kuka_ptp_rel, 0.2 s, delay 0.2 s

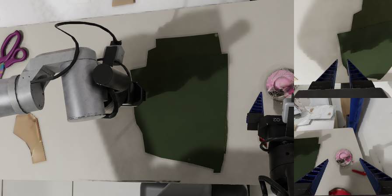R joints 23 -22 -10 -144 -23 61 -82, 334 -319 63, 79 -1 -62, -2 -100 -1, 103. L joints -88 41 -81 -98 87 78 11, 330 47 45, -1 0 -100, 1 -100 0, 33. Camera 296 -211 839, 4 26 -96, 1 -97 -26

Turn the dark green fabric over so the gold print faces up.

L: PTP_REL {A1 0.38, A2 -0.32, A3 -0.37, A4 0.37, A5 -0.47, A6 -0.39, A7 0.56}
L: GRIP(33.6)
